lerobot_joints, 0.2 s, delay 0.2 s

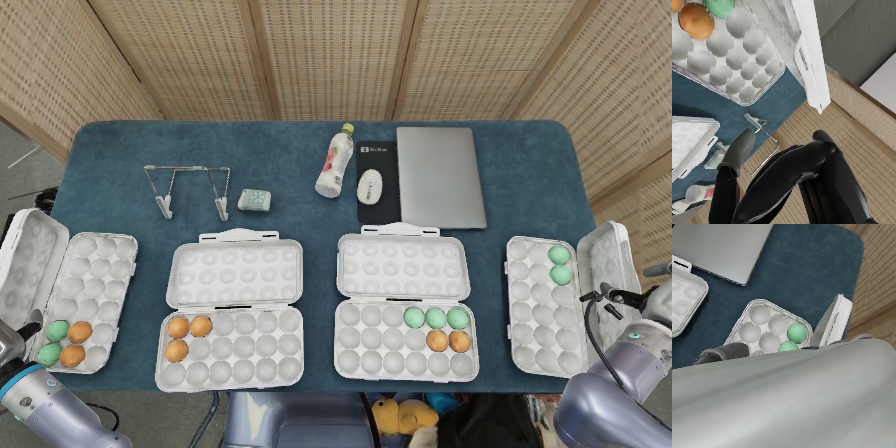R joints 20 -68 46 -124 -1 107 -47, 356 -509 268, 60 1 -80, 30 -93 21, 60, tips 3 84 131, -3 136 149, -17 76 98, -26 86 79, -42 85 69. L joints -2 -93 -31 -109 58 112 65, 315 510 246, 76 13 -63, 38 69 61, 61, tips 17 84 131, 35 137 148, 33 79 88, 40 87 67, 56 85 58. Camera 225 -19 858, 36 -1 -93, 0 -100 1
{"right_j1.pos": 19.7, "right_j2.pos": -68.2, "right_j3.pos": 45.6, "right_j4.pos": -123.8, "right_j5.pos": -0.9, "right_j6.pos": 107.5, "right_j7.pos": -47.4, "right_grip.pos": 60, "right_thumb_x.pos": 3.2, "right_thumb_y.pos": 84.3, "right_thumb_z.pos": 130.6, "right_index_x.pos": -3.4, "right_index_y.pos": 136.2, "right_index_z.pos": 149.0, "right_middle_x.pos": -16.6, "right_middle_y.pos": 75.6, "right_middle_z.pos": 98.4, "right_ring_x.pos": -26.4, "right_ring_y.pos": 86.1, "right_ring_z.pos": 79.4, "right_little_x.pos": -41.6, "right_little_y.pos": 84.8, "right_little_z.pos": 68.7, "left_j1.pos": -1.9, "left_j2.pos": -92.8, "left_j3.pos": -31.4, "left_j4.pos": -109.1, "left_j5.pos": 58.2, "left_j6.pos": 112.5, "left_j7.pos": 65.3, "left_grip.pos": 62, "left_thumb_x.pos": 16.7, "left_thumb_y.pos": 84.1, "left_thumb_z.pos": 130.7, "left_index_x.pos": 35.0, "left_index_y.pos": 137.2, "left_index_z.pos": 148.1, "left_middle_x.pos": 33.1, "left_middle_y.pos": 78.7, "left_middle_z.pos": 88.5, "left_ring_x.pos": 39.9, "left_ring_y.pos": 87.2, "left_ring_z.pos": 67.3, "left_little_x.pos": 56.4, "left_little_y.pos": 85.2, "left_little_z.pos": 58.2}

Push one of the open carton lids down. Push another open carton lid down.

{"right_j1.pos": 27.2, "right_j2.pos": -69.9, "right_j3.pos": 56.3, "right_j4.pos": -109.5, "right_j5.pos": 16.5, "right_j6.pos": 112.0, "right_j7.pos": -52.8, "right_grip.pos": 55, "right_thumb_x.pos": 3.2, "right_thumb_y.pos": 84.3, "right_thumb_z.pos": 130.6, "right_index_x.pos": -3.6, "right_index_y.pos": 135.2, "right_index_z.pos": 149.0, "right_middle_x.pos": -16.6, "right_middle_y.pos": 75.6, "right_middle_z.pos": 98.4, "right_ring_x.pos": -26.4, "right_ring_y.pos": 86.1, "right_ring_z.pos": 79.4, "right_little_x.pos": -41.6, "right_little_y.pos": 84.8, "right_little_z.pos": 68.7, "left_j1.pos": -10.4, "left_j2.pos": -104.5, "left_j3.pos": -46.1, "left_j4.pos": -95.1, "left_j5.pos": 54.5, "left_j6.pos": 115.7, "left_j7.pos": 73.5, "left_grip.pos": 56, "left_thumb_x.pos": 16.4, "left_thumb_y.pos": 85.0, "left_thumb_z.pos": 129.9, "left_index_x.pos": 35.2, "left_index_y.pos": 135.8, "left_index_z.pos": 147.9, "left_middle_x.pos": 33.1, "left_middle_y.pos": 78.7, "left_middle_z.pos": 88.5, "left_ring_x.pos": 39.9, "left_ring_y.pos": 87.2, "left_ring_z.pos": 67.3, "left_little_x.pos": 56.4, "left_little_y.pos": 85.2, "left_little_z.pos": 58.2}
